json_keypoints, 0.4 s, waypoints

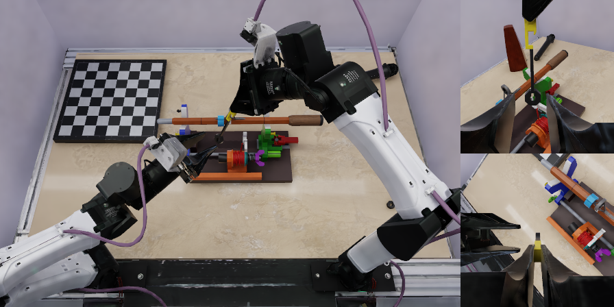R 277 -22 349, 39 74 -55, 66 -64 -39, 7. L 231 45 280, 65 -74 16, -73 -67 -14, 33. Camera -165 -13 957, 48 1 -88, 0 -100 -1
{"right": {"points": [230.0, -109.8, 414.9, 268.2, -12.8, 353.9, 286.0, -30.3, 343.2]}, "left": {"points": [152.6, 134.5, 260.5, 211.2, 27.6, 276.0, 250.0, 63.1, 283.2]}}

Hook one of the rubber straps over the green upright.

{"right": {"points": [230.8, -109.2, 415.4, 271.2, -14.8, 352.5, 284.2, -27.8, 344.6]}, "left": {"points": [144.4, 144.9, 259.4, 202.9, 37.5, 272.0, 242.4, 73.3, 279.2]}}
